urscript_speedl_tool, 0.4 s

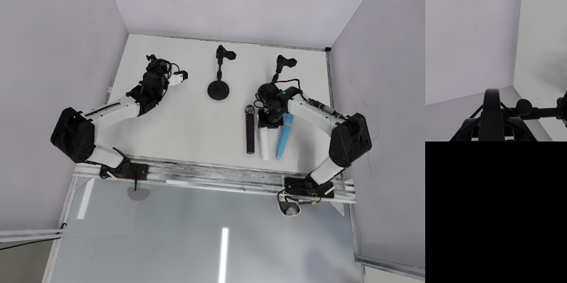R 234 903 416, -13 99 1, -99 -13 0, 34. L -202 762 622, 0 29 96, -6 95 -29, 43. Camera 986, 1 94 35, 100 -1 0

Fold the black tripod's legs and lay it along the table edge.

speedl(in_tool([-0.076, 0.193, 0.056, -0.91, -0.11, 0.11]), a=5) # right
rq_move(255) # right
speedl(in_tool([-0.067, -0.032, -0.035, -0.60, -0.20, 0.19]), a=5) # left
rq_move(255) # left
